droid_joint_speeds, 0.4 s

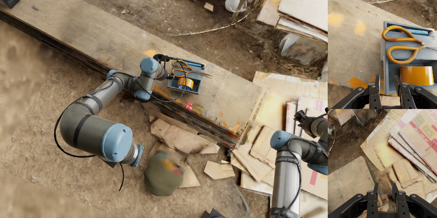R joints -76 -96 -99 -52 92 36, 633 -349 580, 39 10 -91, -33 -91 -24, 33. L joints -72 -90 -130 -31 79 -9, 519 336 426, 40 -9 -91, 35 -90 25, 34. Camera 51 23 1545, 25 18 -95, 59 -81 0

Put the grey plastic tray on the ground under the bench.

[0.00, 0.00, 0.00, 0.00, 0.00, 0.00, 0.63, -0.02, -0.15, -0.01, 0.15, 0.01, -0.02, 0.62]
